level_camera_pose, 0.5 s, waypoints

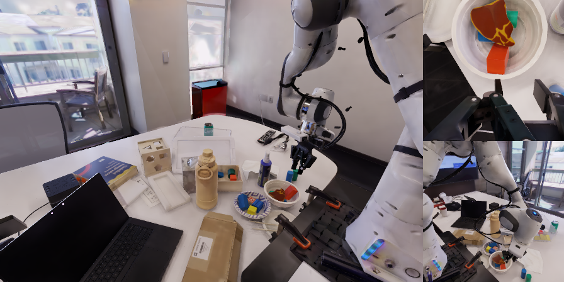R 378 531 727, -19 96 -19, -22 15 96, 41. Camera 667, 1 48 88, 100 -1 0
R594633432481596481478515596041

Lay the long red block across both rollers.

R587633421503600506484494599041
